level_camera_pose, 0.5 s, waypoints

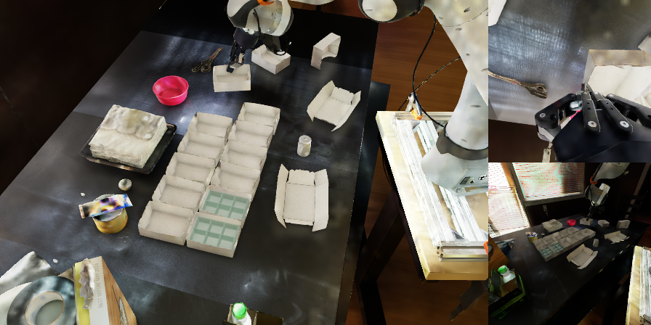R -45 824 1127, -39 92 1, 3 2 -100, 2. Camera 916, 0 76 65, 100 0 0
R489706532461592501503502400002

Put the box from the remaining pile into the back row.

R481709512460591511474500404000
